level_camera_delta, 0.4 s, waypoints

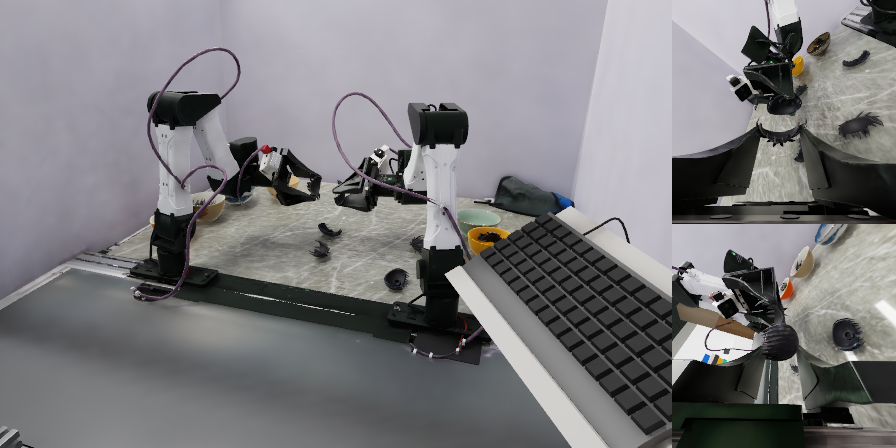R 15 452 1234, -95 6 31, 23 83 51, 50. L -57 435 1252, 96 -2 -28, -19 66 -72, 61. Camera 592, 0 40 92, 100 0 0

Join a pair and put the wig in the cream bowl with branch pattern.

R496486500513494500493 L500503501497499501493
